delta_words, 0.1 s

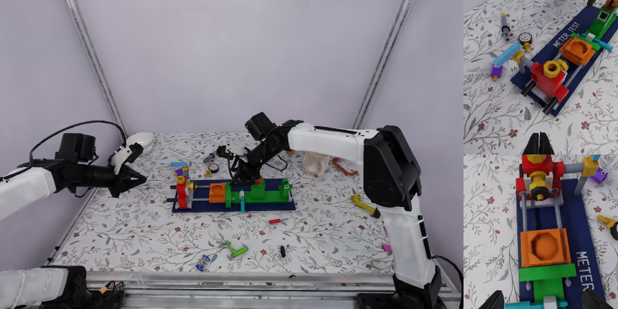R -2 525 513, -66 75 3, 6 2 100, 66. L -279 483 464, 62 61 49, 62 -1 -78, 0. Camera 660, -1 64 77, 100 2 0

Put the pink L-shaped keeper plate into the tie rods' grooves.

R right 51 up 19 near 11 tipnear 4 cw 9 tipright 4 close 20 L left 6 up 8 near 21 tipnear 7 ccw 9 tipleft 5
